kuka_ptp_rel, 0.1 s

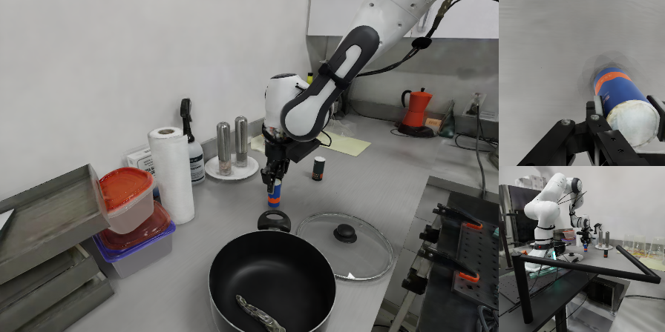R joints 2 41 5 -108 -8 150 11, 621 78 77, 1 0 -100, -3 100 0, 41. Camera 246 656 523, 56 -68 -48, -77 -64 1

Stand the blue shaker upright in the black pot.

PTP_REL {A1 -0.06, A2 -0.70, A3 0.08, A4 -0.21, A5 0.08, A6 -0.51, A7 -0.06}
GRIP(1.3)
